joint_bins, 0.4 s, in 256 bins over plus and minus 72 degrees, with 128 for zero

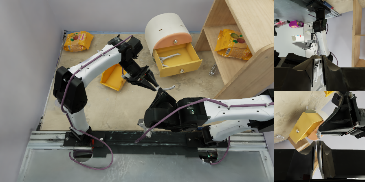R joints 93 74 72 -66 48 -63, 137 -55 272, 72 29 -63, 27 72 64, 13. L joints -38 103 92 -74 51 -93, 177 -32 244, -44 -65 -62, 80 -59 5, 18. Camera -168 31 879, 46 1 -89, 1 -100 -1

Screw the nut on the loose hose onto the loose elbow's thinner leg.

128 128 128 129 128 128 0 128 128 128 128 128 128 0
